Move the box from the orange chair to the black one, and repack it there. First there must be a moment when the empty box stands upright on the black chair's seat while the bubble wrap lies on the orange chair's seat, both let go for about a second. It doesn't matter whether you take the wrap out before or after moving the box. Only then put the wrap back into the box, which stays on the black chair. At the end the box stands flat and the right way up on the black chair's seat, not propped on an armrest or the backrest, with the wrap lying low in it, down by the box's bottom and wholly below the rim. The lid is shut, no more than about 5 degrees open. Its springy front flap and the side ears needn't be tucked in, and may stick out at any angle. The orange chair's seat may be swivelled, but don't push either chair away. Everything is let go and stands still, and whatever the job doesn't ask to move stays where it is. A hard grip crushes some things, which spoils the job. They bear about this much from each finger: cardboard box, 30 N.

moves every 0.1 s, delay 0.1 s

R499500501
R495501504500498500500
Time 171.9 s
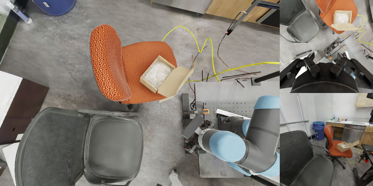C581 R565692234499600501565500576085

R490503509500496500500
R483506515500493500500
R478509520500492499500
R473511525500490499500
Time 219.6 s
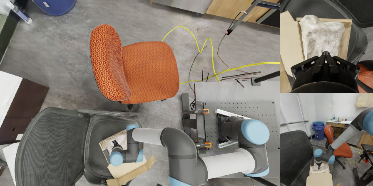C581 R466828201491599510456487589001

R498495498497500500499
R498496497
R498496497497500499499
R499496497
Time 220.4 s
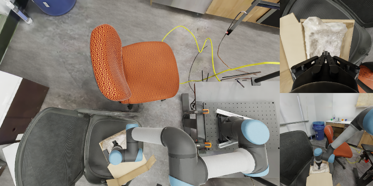C581 R466827199493600505456493589001

R499496497498500499499
R498496498498500500499
R498496497497500499499
R498496497497500500499
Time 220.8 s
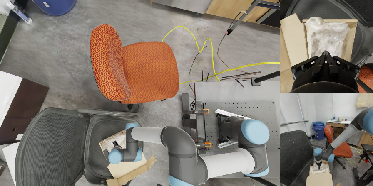C581 R467827198495600502455496589001

R498496497497500499499
R498496498
R498496498497500499499
R498496498
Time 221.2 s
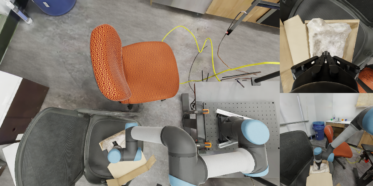C581 R467827197496600499455500589001

R498496498497500499499
R498496498498500499499
R498496497497500499499
R498496497
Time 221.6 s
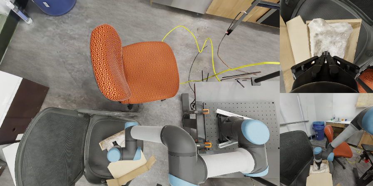C581 R468827196498600496455503589001

R498496498497500500499
R498496498
R498496498497500500499
R498497498498500499499
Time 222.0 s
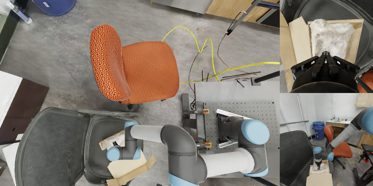C581 R468827195499600493455506589001

R498498498497500499499
R498498498
R500500498498500499499
R501501498498500499499
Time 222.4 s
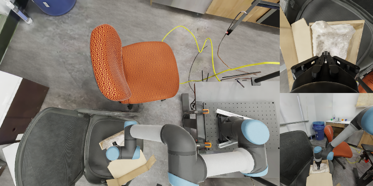C581 R467827194500599490455509589001

R500501498497500499499
R500502498
R501503498498500499499
R502504498498500498499
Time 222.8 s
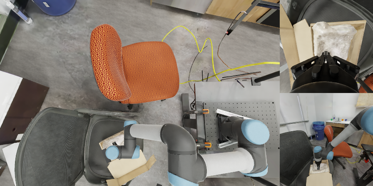C581 R467827193501599487455512589001

R501504498497500498499
R501503498497500498499
R501503498
R501503498498500499499
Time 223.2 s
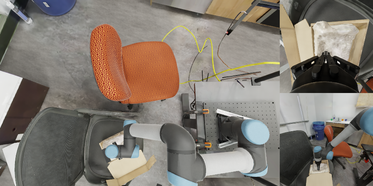C581 R468827192502599484456515588001

R501504498498500499499
R501504498497500499499
R501504498497500498499
R501503499
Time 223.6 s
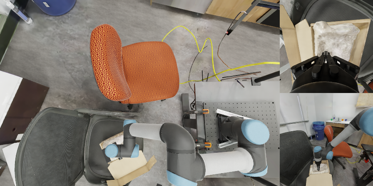C581 R468828191503598482456518588001

R501504499
R500504501
R500505501
R500504501
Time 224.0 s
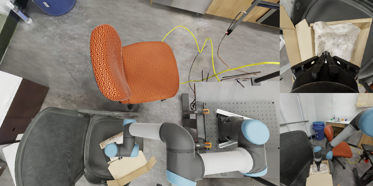C581 R468829191504598480456520588001

R500505501
R500505501
R500505501
R500504501
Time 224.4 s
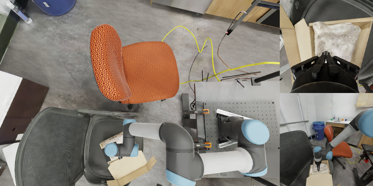C581 R468830191505598480456520588001

R500504501
R499505501
R499505501
R499505501
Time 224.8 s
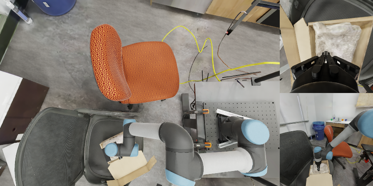C581 R468830191505598480456520588001

R500504502
R499504502
R499504502
R499505501
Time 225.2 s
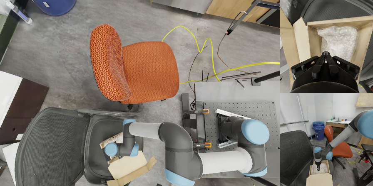C581 R468831192505598480456520588001

R500505501
R500505501499500500499
R500505501
R499505502
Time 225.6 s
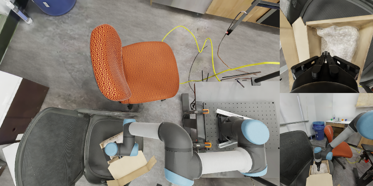C581 R468832192505598480456520587001

R500505502
R499504502
R500504501
R500505501
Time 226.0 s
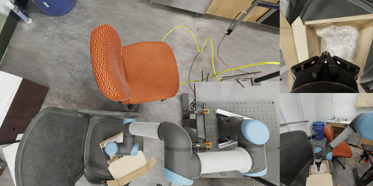C581 R467833192504598480456520587001

R500505501
R500505501
R500505502
R500505502499500499499
